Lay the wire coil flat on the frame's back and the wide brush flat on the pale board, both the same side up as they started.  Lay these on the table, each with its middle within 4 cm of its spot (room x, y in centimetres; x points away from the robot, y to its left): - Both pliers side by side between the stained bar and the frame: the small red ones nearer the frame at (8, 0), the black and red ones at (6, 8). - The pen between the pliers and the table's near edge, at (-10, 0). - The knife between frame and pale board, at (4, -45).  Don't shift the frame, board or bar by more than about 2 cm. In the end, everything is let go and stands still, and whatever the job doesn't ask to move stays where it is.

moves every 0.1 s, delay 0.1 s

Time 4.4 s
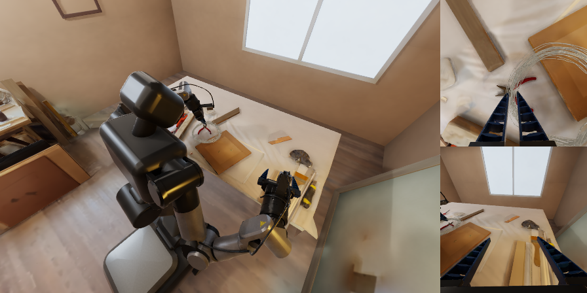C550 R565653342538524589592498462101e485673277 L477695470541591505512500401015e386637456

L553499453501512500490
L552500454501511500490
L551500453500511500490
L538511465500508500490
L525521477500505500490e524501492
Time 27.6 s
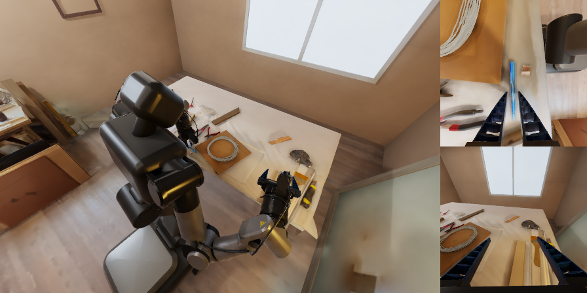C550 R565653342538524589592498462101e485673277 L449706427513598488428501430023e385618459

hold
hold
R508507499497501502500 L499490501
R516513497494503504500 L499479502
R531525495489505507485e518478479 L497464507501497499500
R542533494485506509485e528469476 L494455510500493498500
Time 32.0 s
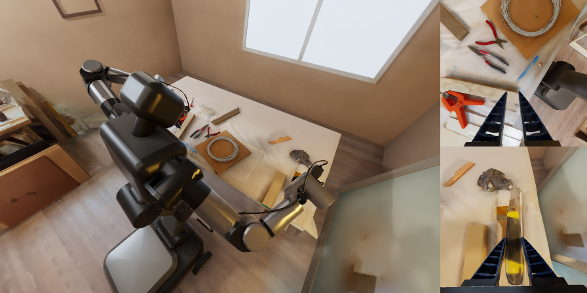C550 R603691347536581546578501437034e523645283 L437675442534594498492500400023e352592442

R438502522500500500490e481504475
R439501523e485500479
R439502522
R438503523499500500490
R439505524
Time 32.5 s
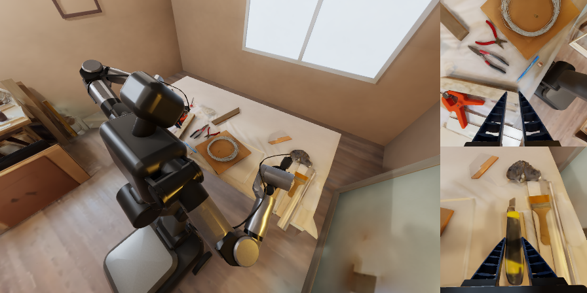C550 R570691360537581545576501435034e514649274 L437675442534594498492500400023e352592442

R440507525e500500501
R462520516e499498497
R484532506
R495529499
R496520499
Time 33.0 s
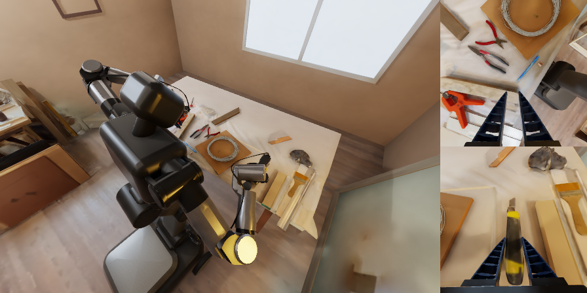C550 R554701367537581545577501436034e512652274 L437675442534594498492500400023e352592442

R500509500500501500514
R499504500500501500512e503494498
R500501500500500500510e504492497
hold
hold
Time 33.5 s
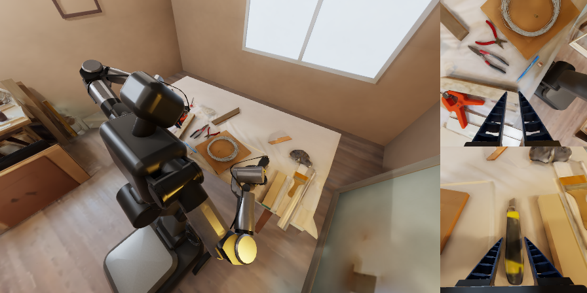C550 R555703367537581545577500436045e512652273 L437675442534594498492500400023e352592442

hold
R497492497
R495483495
R506473491499500500500
R517469488497500500500
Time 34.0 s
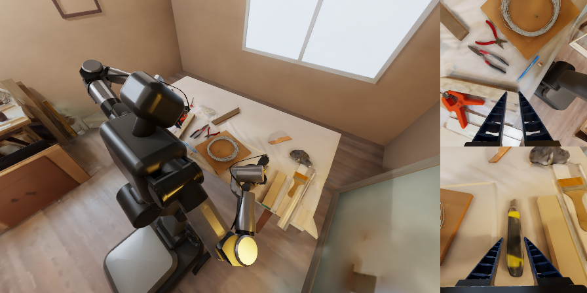C550 R554698365536582545577501436045e514648273 L437675442534594498492500400023e352592442

R541479490495500499512e522466503
R558491495495500500512e526470514
R565497495494500501515
R564497497494500501509
R564496498494500501513
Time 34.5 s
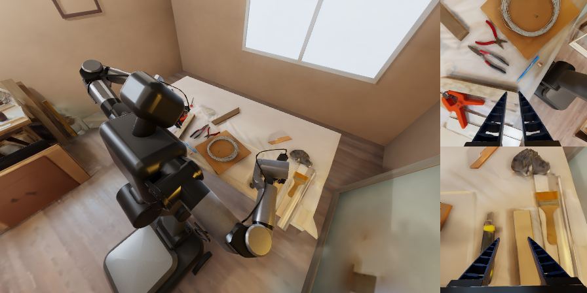C550 R580693361534587537578496438064e524637280 L437675442534594498492500400023e352592442

R563497498494500501509
R554497500496501501511
R546497502497501501507
R532497502498500501506
R521496502
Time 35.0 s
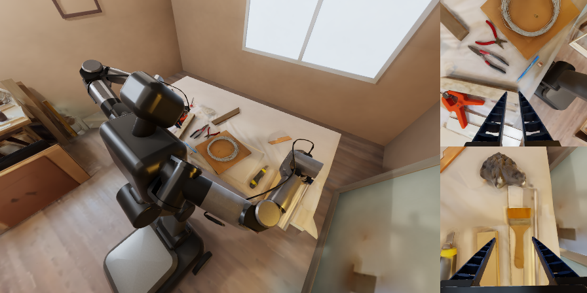C550 R603693359532590529579492439080e532635295 L437675442534594498492500400023e352592442

R510498501e504492508
R503499501e502493502
R501499499
hold
hold
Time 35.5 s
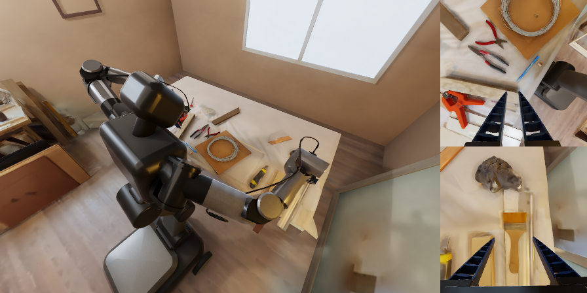C550 R607693359532590529579492439081e534634300 L437675442534594498492500400023e352592442

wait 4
R505508503499501500500
R509515507
R511524511500501500500
R512528511
R507524508
R504516506
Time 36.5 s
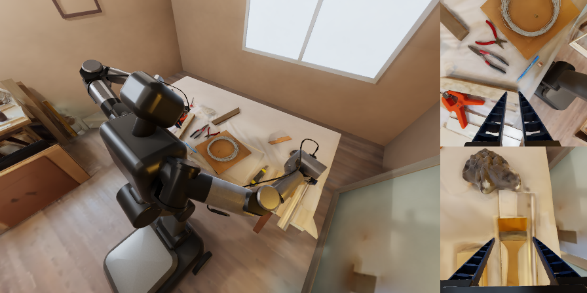C550 R612702363533590528578492437081e534636308 L437675442534594498492500400023e352592442

R503506503500500500460
R501502501500500500460
R499501500500500500460
R499502500500500500460
R499493499499500501460
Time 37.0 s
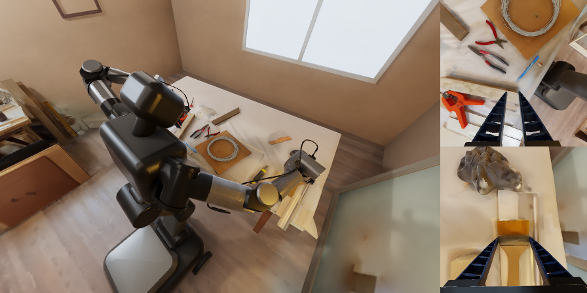C550 R613704364533590528577492437066e534637311 L437675442534594498492500400023e352592442

R500484499499500501460
R499473500
R495469500
R496481500
R499495499
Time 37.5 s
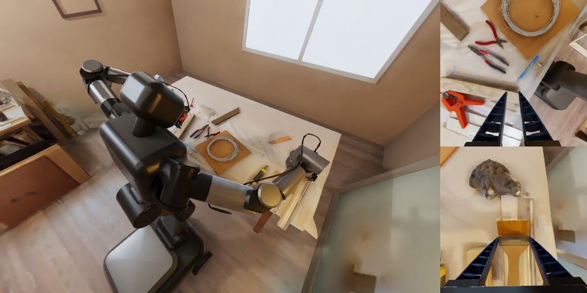C550 R612695364532591528577492437066e535634309 L437675442534594498492500400023e352592442

R499502499
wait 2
R491501498
R482501496501499501490
R468500493501497501490
R458500490501497501490
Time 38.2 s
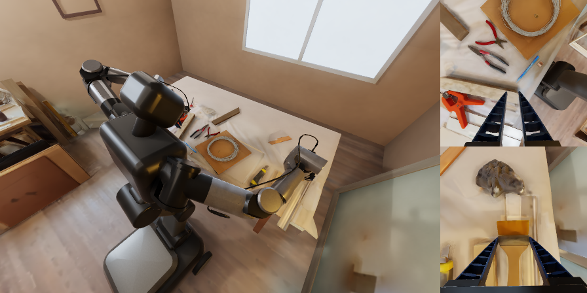C550 R605694363531590530578494438066e533634301 L437675442534594498492500400023e352592442

R449502488500496502490
R445502487500496502490
R459511490500496502490e489491468
R475520492e492497481
R489520494
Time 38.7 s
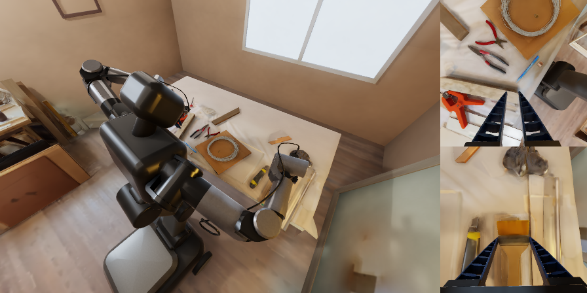C550 R584696360527591533581497442066e529632284 L437675442534594498492500400023e352592442

R496515498
R500508500501500500514
R500504499500500500512
R500501499500500500510
hold
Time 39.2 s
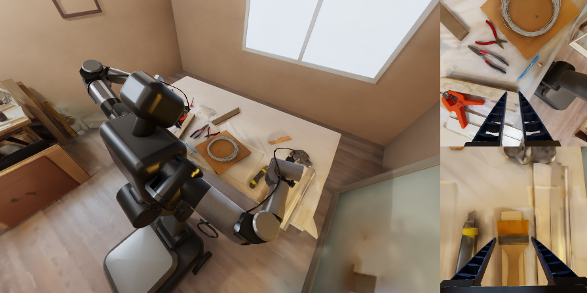C550 R582701359526591533582497442076e527633282 L437675442534594498492500400023e352592442

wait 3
R498489497
R496479495
R487462494502500498500
R477451493505500497500
R469451494508499496500
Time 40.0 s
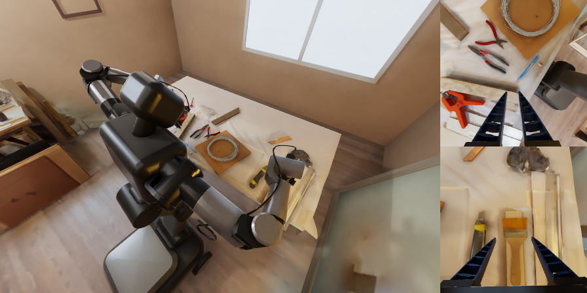C550 R577686358528589537581499442077e525627276 L437675442534594498492500400023e352592442

R463458494509499495500
R469473494506499497500e478508474
R480484494504500498500e484517485
R491492498503500499500
R497497500
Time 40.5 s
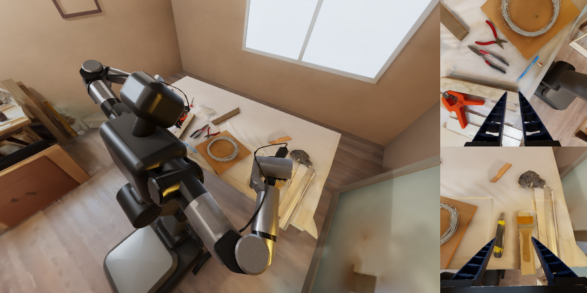C550 R565673357532582547582500443077e517622265 L437675442534594498492500400023e352592442

hold
hold
hold
hold
hold
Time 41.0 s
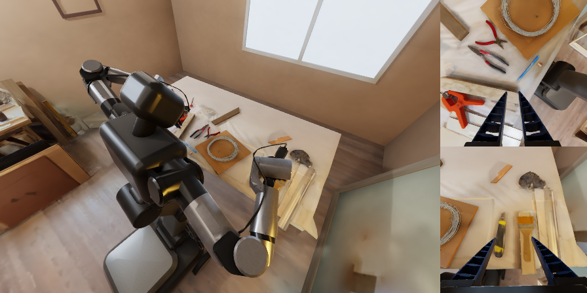C550 R565673356532582547582501443077e517623265 L437675442534594498492500400023e352592442

hold
hold
hold
hold
hold
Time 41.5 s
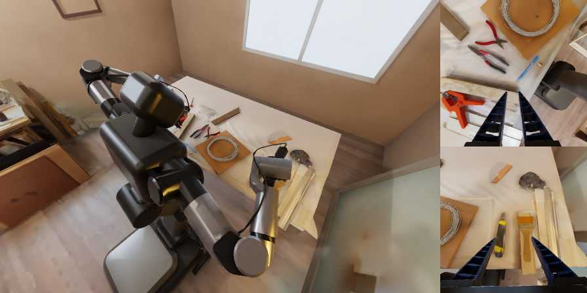C550 R565672357532582547582501443077e517623265 L437675442534594498492500400023e352592442

hold
hold
hold
hold
hold
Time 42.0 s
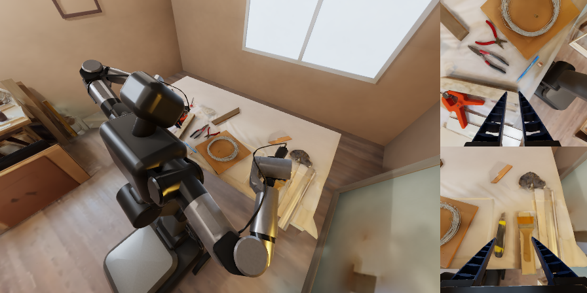C550 R565672357532582547582501443077e517623265 L437675442534594498492500400023e352592442

done
